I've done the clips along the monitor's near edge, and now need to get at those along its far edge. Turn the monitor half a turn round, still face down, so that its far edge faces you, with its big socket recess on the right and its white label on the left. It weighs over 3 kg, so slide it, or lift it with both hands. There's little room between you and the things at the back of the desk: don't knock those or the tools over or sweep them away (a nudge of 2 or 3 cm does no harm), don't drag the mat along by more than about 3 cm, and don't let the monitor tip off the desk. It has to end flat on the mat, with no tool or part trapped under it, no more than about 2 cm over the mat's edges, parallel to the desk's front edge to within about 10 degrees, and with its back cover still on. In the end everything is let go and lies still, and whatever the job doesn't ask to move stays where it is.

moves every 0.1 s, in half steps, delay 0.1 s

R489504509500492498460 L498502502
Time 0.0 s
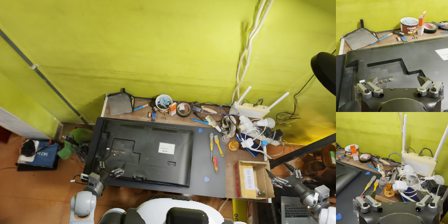C566 R625745295472558576594501533090e614714156 L439782310530560574593497465090e423731164

R475508518502482496460 L495502506498498500500
R458514529502468494460e555454534 L491506511496496500500
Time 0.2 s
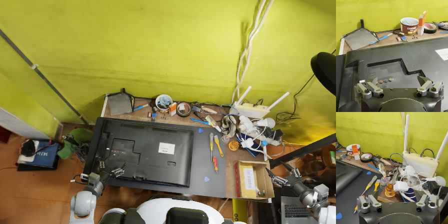C566 R622746297469558575592499539060e617712158 L439782311530560574594497465090e422731165

R449518538499462492460e570446550 L491506515496496502500e459490517
R432528548499458490460 L487508519494496502494e446486524
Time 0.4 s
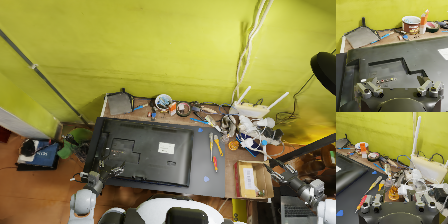C566 R617747301460559570586496552036e624708163 L438783313528561574594497467090e419731167

R420530557501458490465 L487512517492498503494
R413530561499458490481 L484512521494496502493
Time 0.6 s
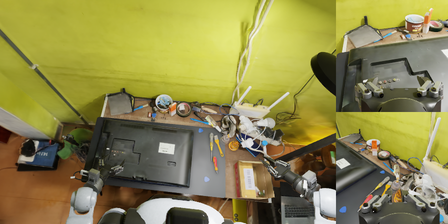C566 R609750307452560564576493564005e632705172 L436784314527564572595497468085e415731169

R415528563501458490495 L484510523494494502500e455498534
R415528563501458490500 L484510523492494503495e445488537
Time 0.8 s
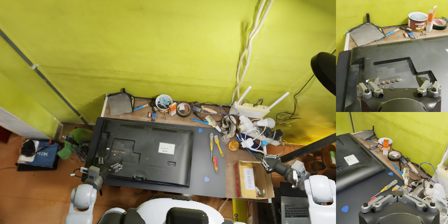C566 R600753314445562556565490575000e640702183 L434785317524565572596497471082e411731173

R419530563501458490500 L484514519492496503500
R419528563501458490500 L484512523494496502495
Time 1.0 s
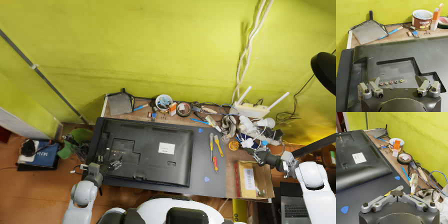C566 R591755320439563547552487584000e646698197 L433786319522568570596497472079e407731176

R421530563501458490500 L484510523492496503500e443476543
R419530563501458490500 L484510523492496503495e430458548
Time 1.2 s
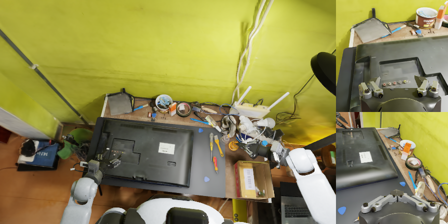C566 R582758327434565538537484591000e649693213 L431787321521569569597496475077e401730180

R421534563499460490500 L482514520492496503500
R421538563499460490500 L482514520492496503495
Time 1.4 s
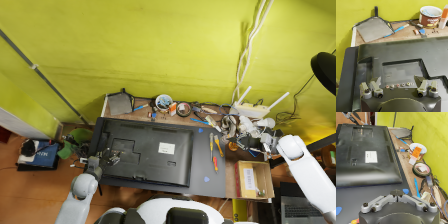C566 R573761333432568528522483596000e650689230 L430788323519571567597497476074e396727185

R423542562501458490500 L482512522492494503500e452468548
R427548560501458490500 L484512521492494503495e454468550
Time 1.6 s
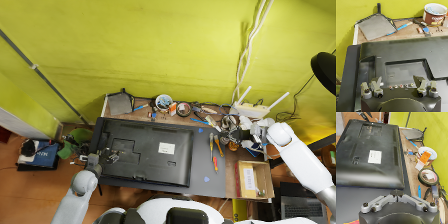C566 R565765340430570517506482598000e647686247 L428789326517573566598497479071e391724190

R431554562501460490500 L484514519492496503500
R433560562501460490500 L482512522494496504495
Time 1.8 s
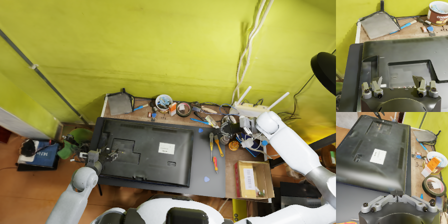C566 R557770345431572507490481598000e641685263 L426790328515575564598497480068e387722195

R435566559501460490500 L480510524494494504500e468474549
R438572557501462490500 L484512521492496503495e464468551
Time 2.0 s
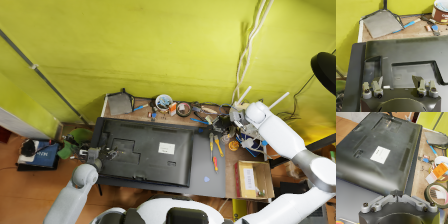C566 R549776351433574496474481595000e632687277 L425791330513576563598498483066e384720199

R442576555503462488500 L482512522492496503500
R452570550503460488500 L482512520494494502495
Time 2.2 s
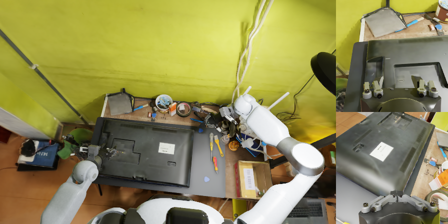C566 R543784356438577487460482590000e621690289 L423792332511578561599498484063e381718204

R456562546501460490500 L486508519494496502500e474462546
R465552541501468492500 L489508515494498502495e470446547
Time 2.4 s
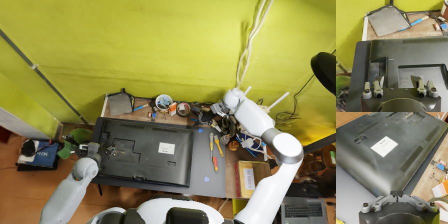C566 R538790360443579478445483582000e609695298 L422793334510580560599498486060e379715208

R473544536501474492500 L485506511
R482532528502482494500 L489508507498498502495
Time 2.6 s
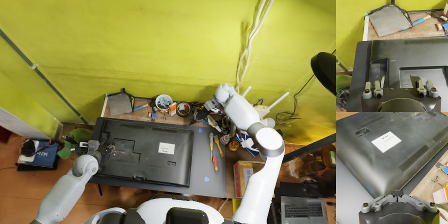C566 R535794362448581472436485575000e598699304 L421793336509580559599499486058e377712212

R482524524502488498500 L493504507498496500500e486462527
R495512512502494498500e463506511 L498502504e488464523
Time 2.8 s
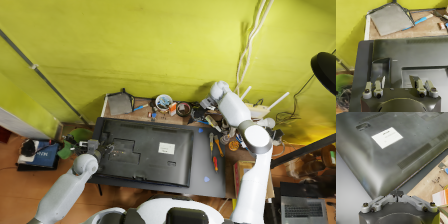C566 R533797365451582470432485571000e591702306 L420794337509581559599498488055e376709214

R498504506e486494505 L496502498
R506500502 L498502498
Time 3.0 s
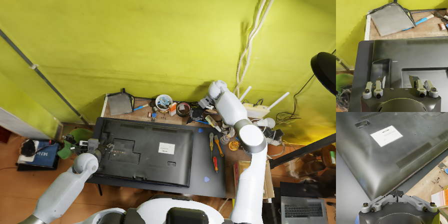C566 R533797365451582470431485571000e589702307 L420794337508581558599499487054e375707216

hold
hold
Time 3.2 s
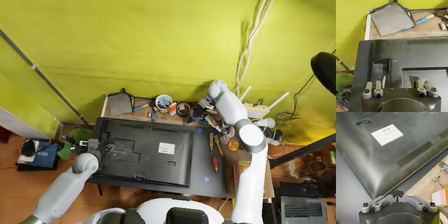C566 R533797365451582470431485571000e589702307 L420794337508581558599499488054e375707216

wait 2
R500510500 L498512506
R500520500 L501522512
R500534498 L501528516e486464549
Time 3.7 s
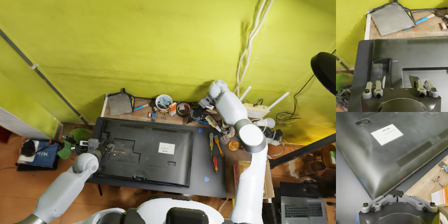C566 R533799366451582470431485571000e589703307 L420796338508581558599499488054e374705219

R500538498 L501528516e487458557
R502540498 L499530512498502502493
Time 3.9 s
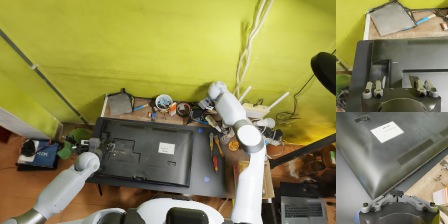C566 R532802365451582470431485571000e587705307 L421798340508581559599499488054e373702224

R502538500 L499526514498502502493
R500536498 L501516512498502500485
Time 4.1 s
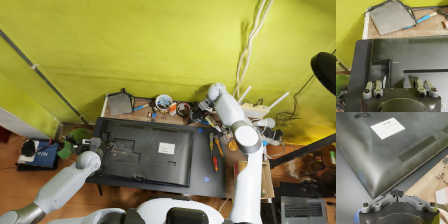C566 R533806365451582470431485571000e586708307 L421801341508581558599499487049e372699228

R500532496 L501508512500500500489
R501526492 L500504506500500500485
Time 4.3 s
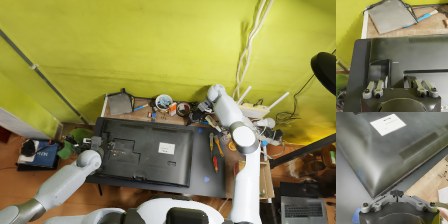C566 R532809365451582470431485571000e585709307 L421802342509581558599499487039e372698231

R501520488 L500502500500500500490
R499512486 L498502498500500500486
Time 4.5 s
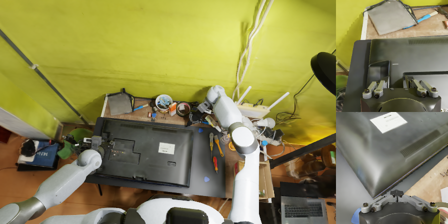C566 R532810365451582471431485571000e585710307 L421802343508581558599499487032e372697232

R501508484 L500502498500500500490
R499504490 L502502498500500500494
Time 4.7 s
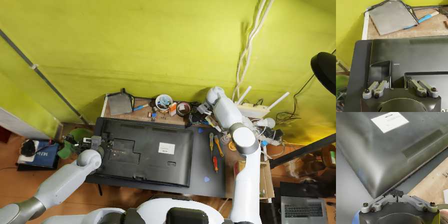C566 R532811363451582470431485571000e586710307 L420802343508581558599499487028e372697232

R502500496e496494502 L502502498500500500494
L502502498498500500494
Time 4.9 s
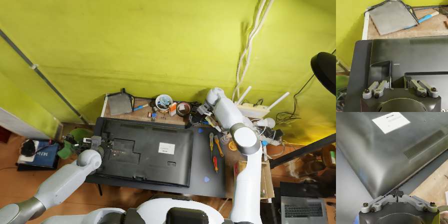C566 R532811362451582470432485571000e587709307 L420802343508581559599499488028e372697232

L502502498498502500504
L504502498
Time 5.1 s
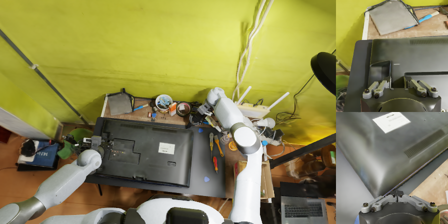C566 R533811363451582470432485571000e587709307 L420802343508581558599499488028e372697232

R496500500 L504502498
L502502498
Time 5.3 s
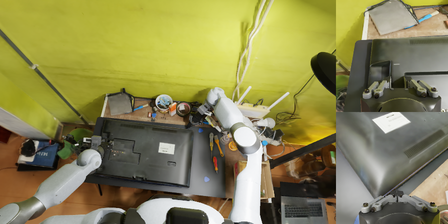C566 R532811363451582470431485571000e586709307 L420802343508581558599499487028e372697232

L502502498
L502502498
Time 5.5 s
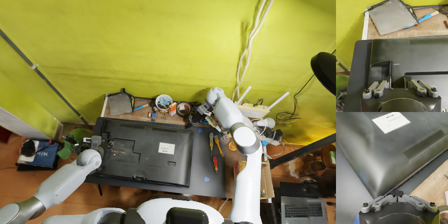C566 R532811363451582470431485571000e587709307 L420802343508581558599499487028e372697232

L504502498
L504502498
L502502498
L502502498
R493502485498500502500 L488500503
R486500471 L475498508500504500500
R480500455494498500500 L454498508500506500500
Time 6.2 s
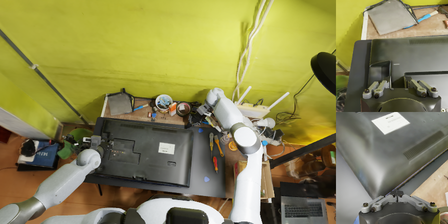C566 R532811362450582472433484573000e588708307 L420802343511581557599498484029e372698230

R469500438490494501500 L437498509502506502500
R456498427490492503500 L423498510502506504490
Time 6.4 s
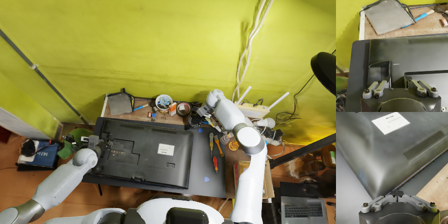C566 R530811357451581469433487573000e591706306 L418802342515581556598496479029e372700227

R450498422488492503500 L417498511502506506490
R441498411486492505500 L408498509501508508490e501490484
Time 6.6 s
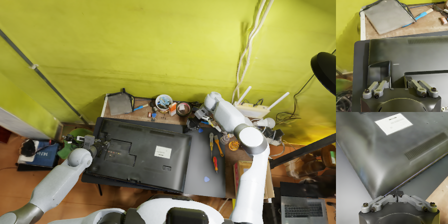C566 R526811351451580466431489572000e592705306 L414802342519581555597495475029e373700224

R436496405487494507500 L406498510501510508490e500484494
R433496397487494507500 L407498512497512510490
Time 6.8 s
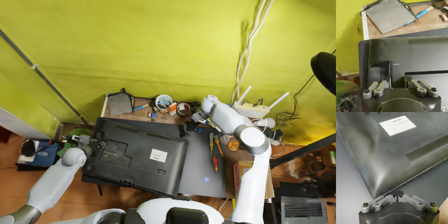C566 R521811344450578463431490572000e594704305 L408802342522582554595495469029e373699224

R433494397487492509500 L411500513495514510490
R435492395487492509500 L422500508495514510490
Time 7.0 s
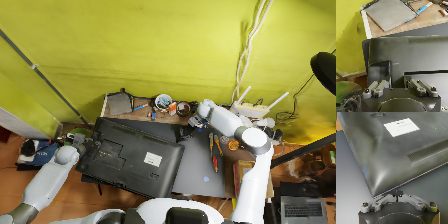C566 R516811335449576459430492571000e595703305 L403802342524583550592496462029e373698225

R441492396489494509500 L430498502497512508504
R445492394489494509500 L444498501497514508500
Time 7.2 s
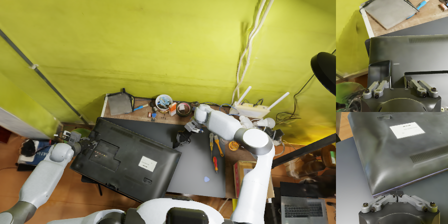C566 R510811326448573456430493571000e597703304 L399802341526585546590496456029e372697226

R449490392487494507500 L454498502495514508490
R453490391487494509500 L464496507495516510504
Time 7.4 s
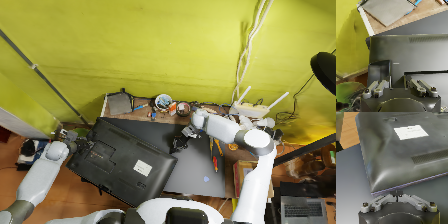C566 R506811317447571454430494571000e598703304 L396802341528586543587497450028e372696228

R455490389485494509500 L473494508495518508500
R457490387485492509500e492496505 L485494509495520508500
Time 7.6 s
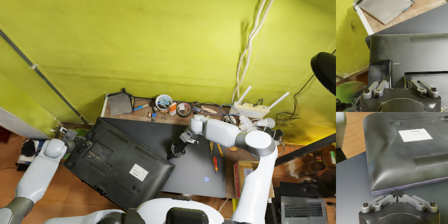C566 R503811309446568451429495571000e599704303 L395802340529588538583497444028e372695231

R457490387485492511500e488496505 L491494511495520508500
R459488387489496509500 L499494512495522508500
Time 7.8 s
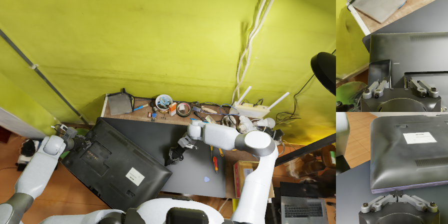C566 R499811300445564447429496570000e599704303 L394802341529590533578498438028e372694234

R457488387491500507500 L505494514493524509500
R457488385493500507500 L515494513493526511500
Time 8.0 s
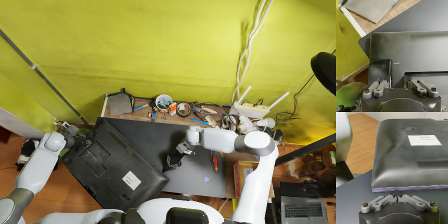C566 R496811291443563447430497571000e599704303 L395802341529591528572498431028e372693239

R459486387495500506500e498496502 L523494514495526510500
R459486387495502506500e494496504 L535494513495528508500
